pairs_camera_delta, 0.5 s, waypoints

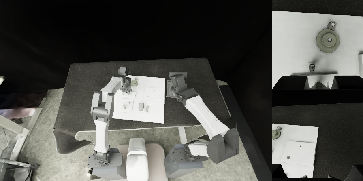R 222 16 952, 2 -23 97, 100 1 -2, 42. L -58 12 1137, 20 14 97, 98 2 -20, 10. Camera 996, -3 -55 -84

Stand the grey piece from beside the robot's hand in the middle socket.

R: position x=+32 y=+8 z=-6 rotation rx=-1.3 ry=-1.5 rz=-3.5 grip=+1 | L: position x=-2 y=-8 z=-8 rotation rx=+1.5 ry=+0.6 rz=+0.2 grip=-10
